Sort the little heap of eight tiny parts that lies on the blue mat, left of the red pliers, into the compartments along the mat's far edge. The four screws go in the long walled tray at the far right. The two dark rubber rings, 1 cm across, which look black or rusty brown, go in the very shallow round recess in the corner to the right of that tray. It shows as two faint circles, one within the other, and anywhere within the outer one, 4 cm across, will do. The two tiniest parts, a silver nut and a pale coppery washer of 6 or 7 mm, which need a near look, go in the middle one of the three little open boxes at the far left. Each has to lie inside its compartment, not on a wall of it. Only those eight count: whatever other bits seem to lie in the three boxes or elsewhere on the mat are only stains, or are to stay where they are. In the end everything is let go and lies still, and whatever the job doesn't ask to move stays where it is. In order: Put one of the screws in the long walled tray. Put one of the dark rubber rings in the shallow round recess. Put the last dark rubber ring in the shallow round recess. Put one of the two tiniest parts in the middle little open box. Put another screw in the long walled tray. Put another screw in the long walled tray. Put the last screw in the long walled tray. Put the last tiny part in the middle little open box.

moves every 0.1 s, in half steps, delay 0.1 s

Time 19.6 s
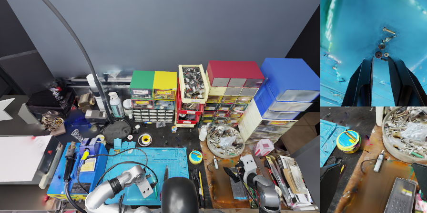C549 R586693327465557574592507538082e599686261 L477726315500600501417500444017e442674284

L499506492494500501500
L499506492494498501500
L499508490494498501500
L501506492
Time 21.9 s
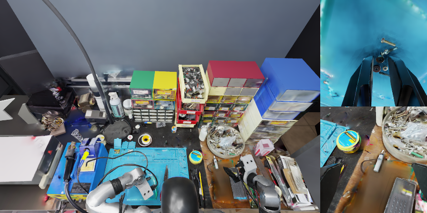C549 R586693327465557574592507538082e599686261 L477732313499600498417498444017e442676285

L500500500
hold
L500498500
hold
hold
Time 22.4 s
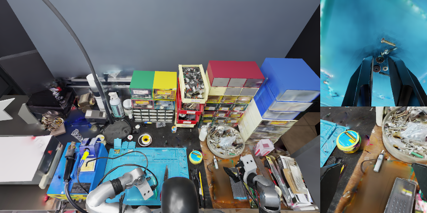C549 R586693327465557574592507538082e599686261 L477732313499600498417498444017e442676285

hold
L500500502500500500483
L500500502500500500483
L500500502500500500493
L500500500500500500493
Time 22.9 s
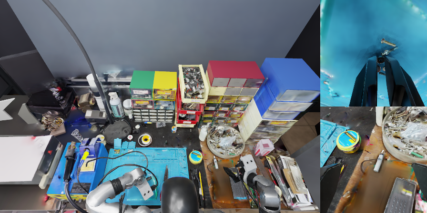C549 R586693327465557574592507538082e599686261 L477732313499600498417498444008e442676285

L500500500500500500493
L500490500
L500482500
L509464507
L516452513
L514464512
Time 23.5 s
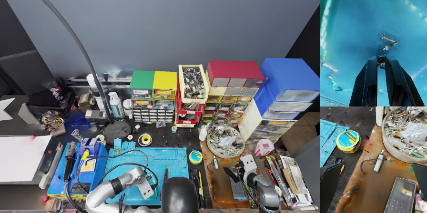C549 R586693327465557574592507538082e599686261 L478728314499600499417498444008e442675285

L507484505
L502496502
hold
hold
